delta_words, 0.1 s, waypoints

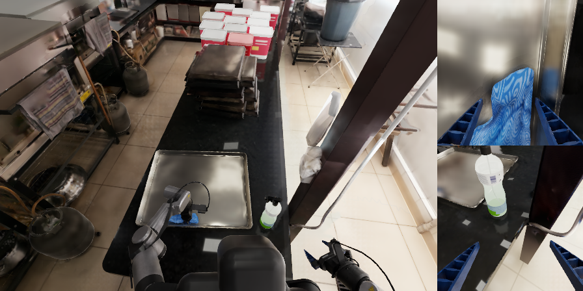R 465 1036 318, -33 57 75, 92 1 39, 101. L -143 1212 540, 17 98 6, 1 6 -100, 72. Camera 1240, 1 74 67, 100 -2 0

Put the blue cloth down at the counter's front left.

L away 2 tipaway 0 close 58
